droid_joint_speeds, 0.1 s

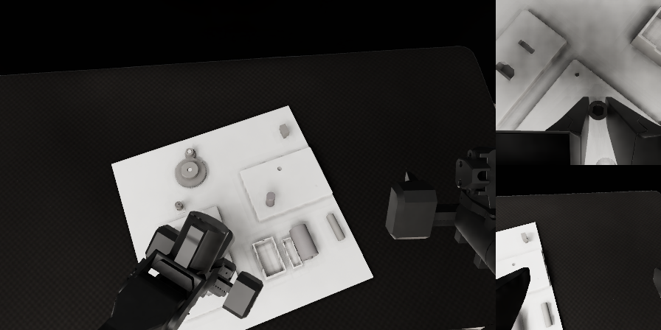R joints 0 69 75 -45 0 1, 348 -247 290, 78 1 -63, 0 -100 -1, 86. L joints -32 92 51 -20 0 0, 308 54 45, 40 -26 -88, -54 -84 0, 9. Camera 152 4 779, 42 -1 -91, -3 -100 0

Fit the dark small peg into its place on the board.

[0.00, 0.00, 0.00, 0.00, 0.00, 0.00, 0.00, -0.02, -0.01, 0.04, -0.05, -0.01, -0.02, 0.97]
